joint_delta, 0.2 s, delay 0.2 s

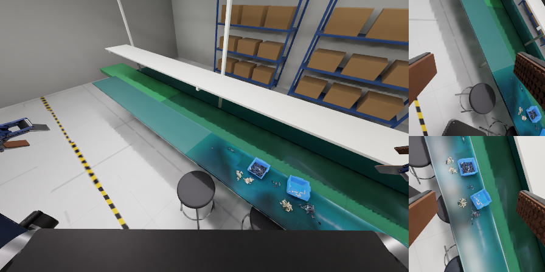R joints 87 -64 -145 92 139 -19, 248 -500 655, 56 4 -83, 51 -81 30, 75. L joints -87 -90 -150 110 -119 157, 332 531 660, 77 1 -64, 38 -81 44, 75. Torso joints 328. Base. Camera 20 1 969, 71 0 -70, 1 -100 0

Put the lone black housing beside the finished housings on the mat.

R452484498490454485500 B501500503
